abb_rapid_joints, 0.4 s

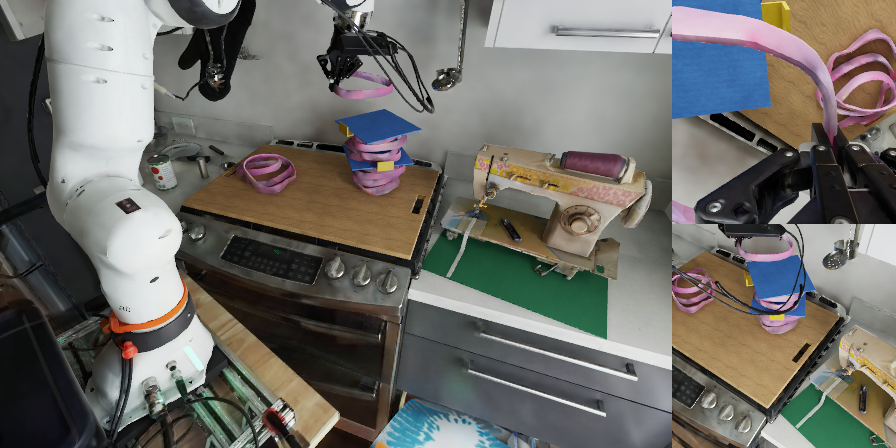R joints 3 18 5 -85 21 109 -65, 666 183 388, 4 37 -93, -92 38 11, 6. Camera -78 -518 646, 59 56 -59, 68 -73 -2
MoveAbsJ [3.3,18.1,5.2,-84.9,21.5,108.5,-65.3], vmax, fine, tool0;
g_MoveTo 6.4;

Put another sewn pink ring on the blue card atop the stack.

MoveAbsJ [3.9,26.3,3.3,-77.4,18.1,108.2,-61.1], vmax, fine, tool0;
g_MoveTo 0.0;
